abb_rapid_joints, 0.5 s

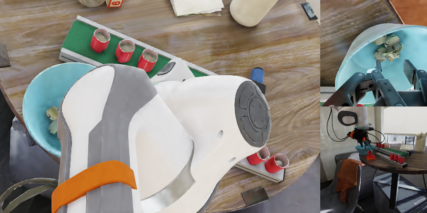R joints -2 -2 -18 -123 34 130 -44, 580 -123 64, 34 33 -88, -13 94 31, 41. Camera 298 0 711, 40 -34 -85, -14 -94 31
MoveAbsJ [-2.1,-2.0,-18.2,-122.8,34.4,130.3,-44.0], vmax, fine, tool0;
g_MoveTo 41.4;

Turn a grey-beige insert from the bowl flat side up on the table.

MoveAbsJ [-2.0,-1.9,-17.9,-123.5,36.1,132.2,-43.9], vmax, fine, tool0;
g_MoveTo 41.0;
